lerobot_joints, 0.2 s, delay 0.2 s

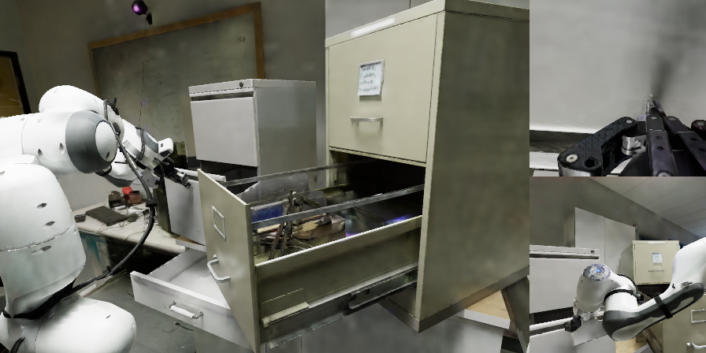R joints 15 -3 19 -116 -44 137 68, 584 309 296, 69 -11 -72, 12 99 -4, 1. Camera -168 -551 589, 81 54 -24, 54 -84 -5
{"j1.pos": 15.4, "j2.pos": -3.3, "j3.pos": 19.5, "j4.pos": -115.8, "j5.pos": -44.4, "j6.pos": 137.2, "j7.pos": 67.8, "grip.pos": 1}

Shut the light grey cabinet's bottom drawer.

{"j1.pos": 13.6, "j2.pos": 7.8, "j3.pos": 17.2, "j4.pos": -105.1, "j5.pos": -53.1, "j6.pos": 142.1, "j7.pos": 70.8, "grip.pos": 1}
